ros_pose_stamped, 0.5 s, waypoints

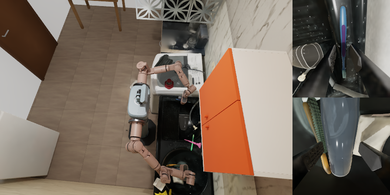R 473 -550 -118, -19 0 -98, 0 -100 0, 80. L 481 246 24, 3 15 -99, 17 97 15, 31. Camera 112 -526 1826, -4 39 -92, 100 9 0
right_pose: {position: {x: 0.4731, y: -0.5504, z: -0.1182}, orientation: {x: 0.995, y: 0.002, z: -0.097, w: 0.001}}
right_gripper: {position: 0.0796}
left_pose: {position: {x: 0.4813, y: 0.2464, z: 0.0242}, orientation: {x: 0.087, y: 0.993, z: 0.077, w: 0.006}}
left_gripper: {position: 0.0310}

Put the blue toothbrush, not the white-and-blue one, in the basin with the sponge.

right_pose: {position: {x: 0.4732, y: -0.5503, z: -0.1182}, orientation: {x: 0.995, y: 0.002, z: -0.097, w: 0.001}}
right_gripper: {position: 0.0788}
left_pose: {position: {x: 0.4848, y: 0.2473, z: 0.0151}, orientation: {x: 0.086, y: 0.993, z: 0.076, w: 0.010}}
left_gripper: {position: 0.0000}
